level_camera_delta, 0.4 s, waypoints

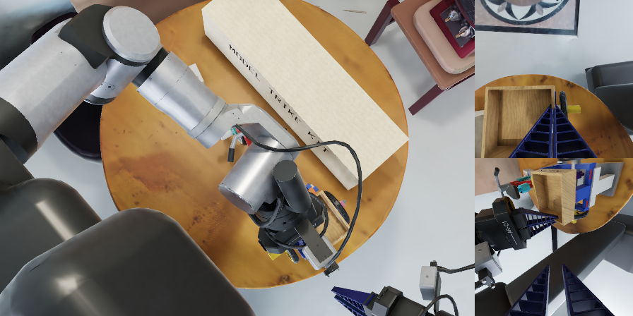R 169 1035 -61, -70 58 43, 31 78 -55, 21. L 117 1114 19, 31 85 -42, -81 1 -59, 4. Camera 1312, 0 99 16, 100 0 0

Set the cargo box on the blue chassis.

R500500500500500500501 L500501500500500500515
